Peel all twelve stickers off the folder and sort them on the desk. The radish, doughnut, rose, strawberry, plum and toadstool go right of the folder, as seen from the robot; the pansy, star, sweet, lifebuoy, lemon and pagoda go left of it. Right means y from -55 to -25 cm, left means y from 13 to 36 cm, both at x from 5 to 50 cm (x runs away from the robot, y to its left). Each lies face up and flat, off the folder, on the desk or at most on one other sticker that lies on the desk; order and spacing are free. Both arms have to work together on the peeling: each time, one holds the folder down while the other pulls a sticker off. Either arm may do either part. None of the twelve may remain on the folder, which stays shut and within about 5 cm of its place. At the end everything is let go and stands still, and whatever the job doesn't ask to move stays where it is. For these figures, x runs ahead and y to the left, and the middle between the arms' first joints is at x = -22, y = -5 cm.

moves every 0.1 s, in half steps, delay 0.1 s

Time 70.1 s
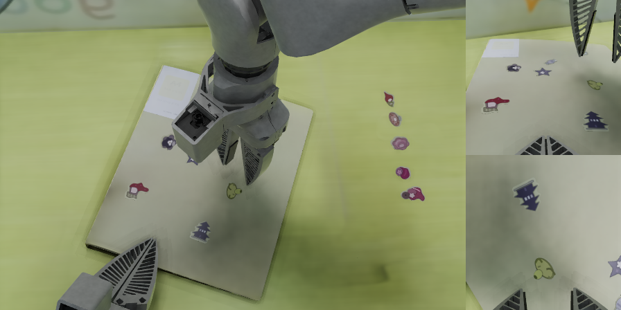C559 R503694364499600502429498570036e577581333 L474702339533542584593499464000e436633187

R425506488502506500500
R455506489
R455508489500504500500
R440508491500508500500
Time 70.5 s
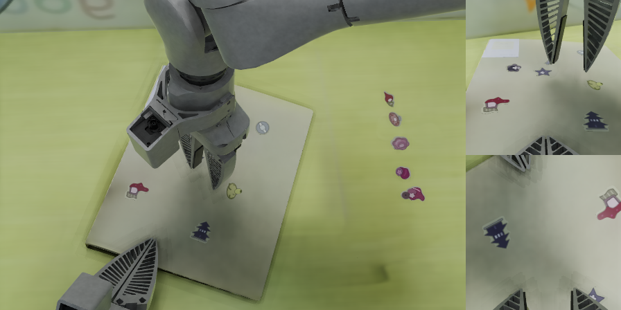C559 R492694363499600504431497573036e567584332 L474702339533542584593499464000e436633187

R427510486500508500500
R453510489
R455512489500504500500
R450512491
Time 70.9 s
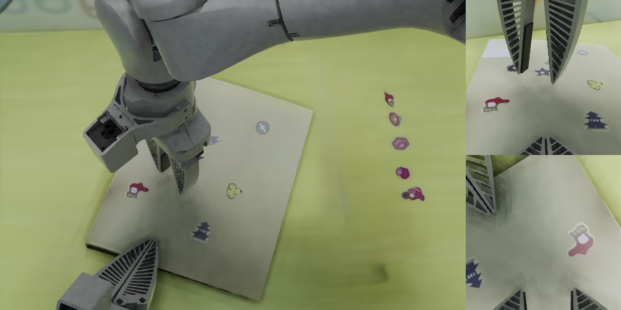C559 R481696362499600504435496576036e556588331 L474702339533542584593499464000e436633187

R449512487500504500500
R459510490
R472508492500504500500
R478512495
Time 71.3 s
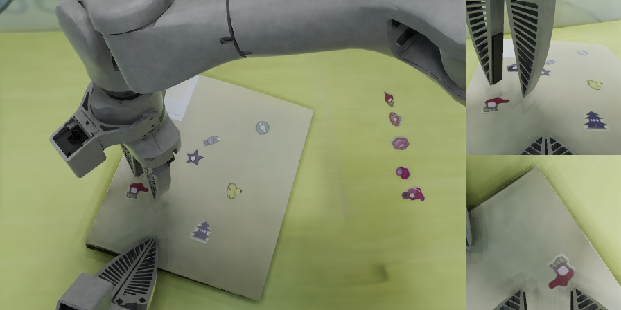C559 R473697360499600504436496577036e549591328 L474702339533542584593499464000e436633187

R480514497
R482514497
R486512497
R490512497
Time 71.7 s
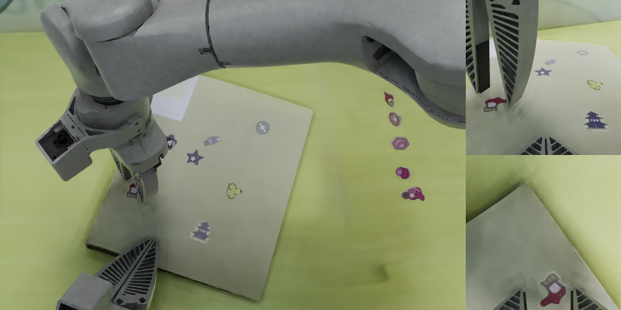C559 R469699360499600504438496578036e545593326 L474702339533542584593499464000e436633187

R494510500
R498512500
R500514502
R502514502
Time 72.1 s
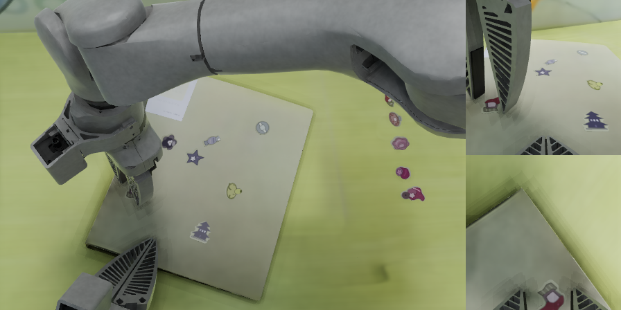C559 R468700359499600503437497578036e544595325 L474702339533542584593499464000e436633187

R502512502
R500508502
R500506504
R500504504
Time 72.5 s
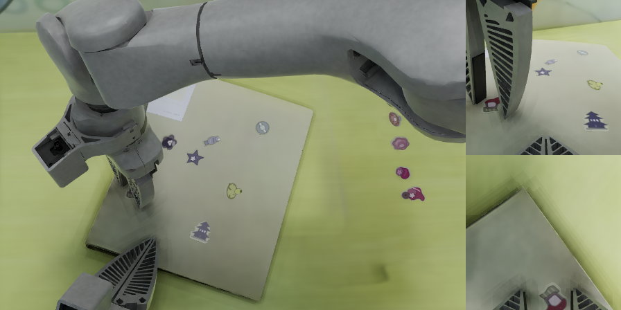C559 R468701359499600503437497578036e543596325 L474702339533542584593499464000e436633187

R502504504
R502504504
hold
hold
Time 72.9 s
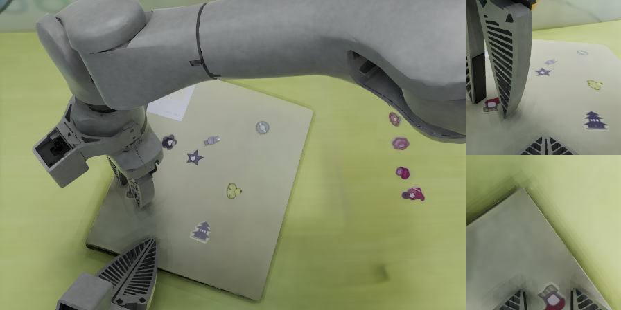C559 R468701359499600504437497578036e543596325 L474702339533542584593499464000e436633187

hold
R500502502500502500495
R500502502500502500495
R500502502500500500495
R500500500500500500493
R502498500500500500495
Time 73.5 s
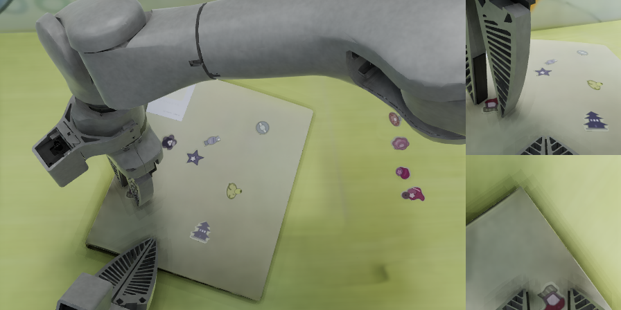C559 R468701359499600504438497578027e543596325 L474702339533542584593499464000e436633187

R502498500500500500493
R502498500500502500493
R502500498500502500493
R502500498500500500493
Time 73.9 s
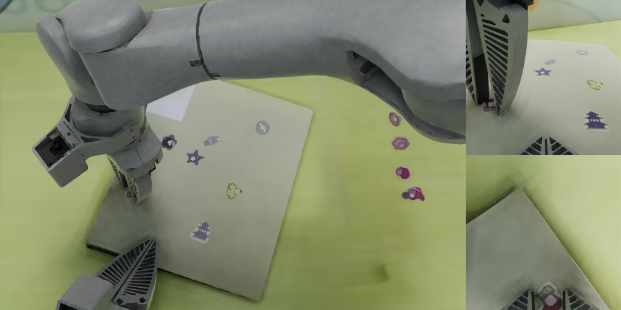C559 R468701360499600504437496578023e543596325 L474702339533542584593499464000e436633187

R502500498500500500495
R502500498500500500495
R502492498498502498507
R502484498
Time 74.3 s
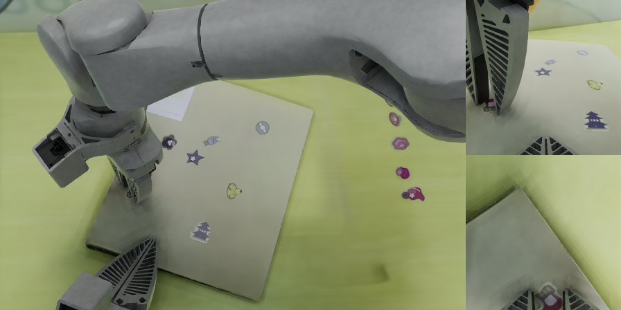C559 R468701360499600504438496578023e544595325 L474702339533542584593499464000e436633187

R502474496
R498466498
R498476500
R500488500
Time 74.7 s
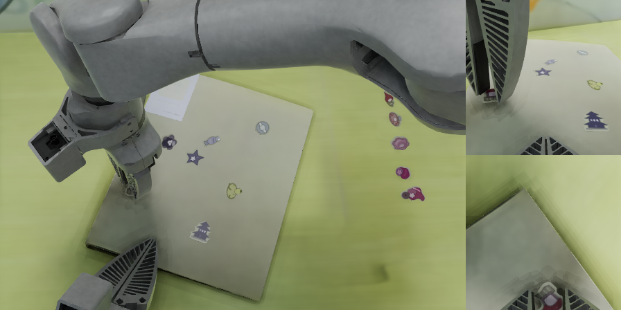C559 R469697359500600504438497578023e543593326 L474702339533542584593499464000e436633187

R500494498
R498496498
R498496500
R498496500
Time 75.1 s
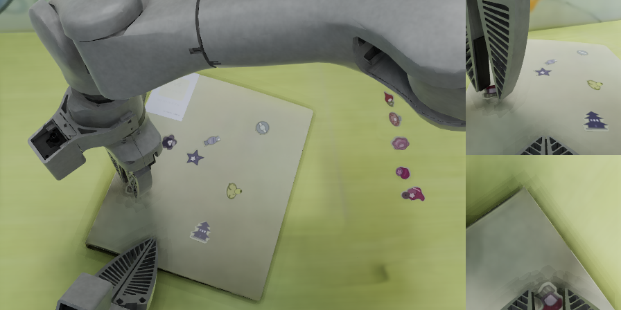C559 R469697359500600504438497578023e544592326 L474702339533542584593499464000e436633187

hold
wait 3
R524498497500498500500
R549498493
R566498496
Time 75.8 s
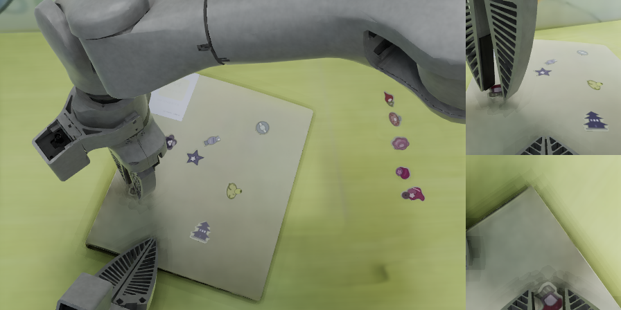C559 R473696358500600503437497578023e549591328 L474702339533542584593499464000e436633187

R574498496500498500500
R576500496
R550502501
R550502501500498500500
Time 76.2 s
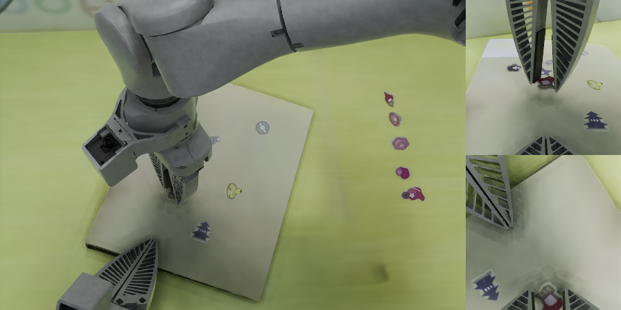C559 R485696357499600503436497577023e562587332 L474702339533542584593499464000e436633187

R564502496
R574502494
R550502497500498500500
R550502497
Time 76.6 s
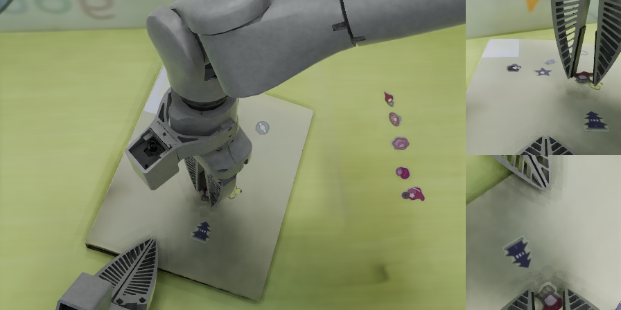C559 R497696356500600502435498576023e573584333 L474702339533542584593499464000e436633187

R562502494500496500500
R574502494
R548500501
R546502501500496500500
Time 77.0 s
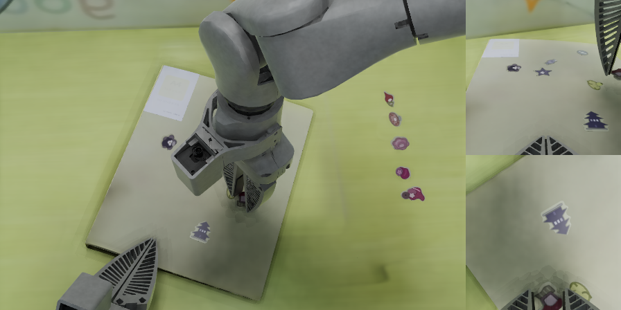C559 R508696354500600502434499576023e583582332 L474702339533542584593499464000e436633187

R560504496
R572502494e573500482
R546500499e551504485
R549506493498498500500
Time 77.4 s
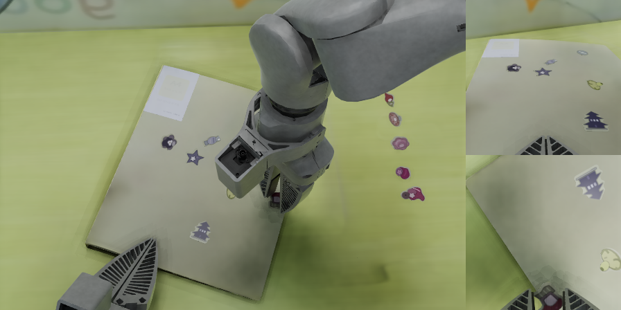C559 R520696353500600502433498575023e595580329 L474702339533542584593499464000e436633187

R563508492
R573504492500496500500
R546500497
R544502499
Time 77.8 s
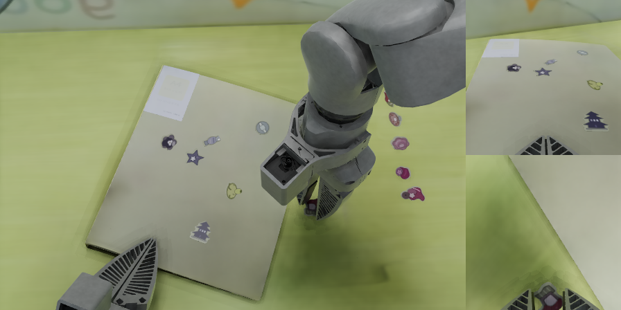C559 R531697351500600501432500573023e604579326 L474702339533542584593499464000e436633187

R560506496500496502500
R571506492
R544500497e542506472
R544502499500496500500e540510470
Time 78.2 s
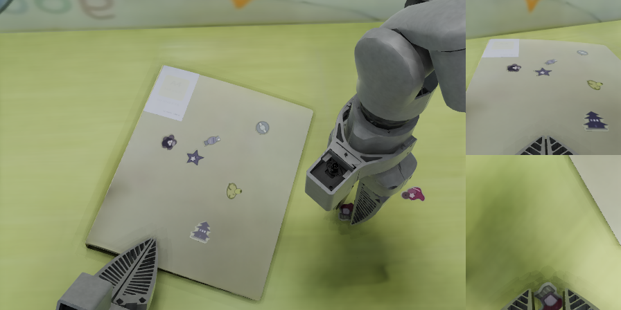C559 R543698350500600501431500572023e614578320 L474702339533542584593499464000e436633187

R561510492
R573514484
R544504495
R542506494500496500500
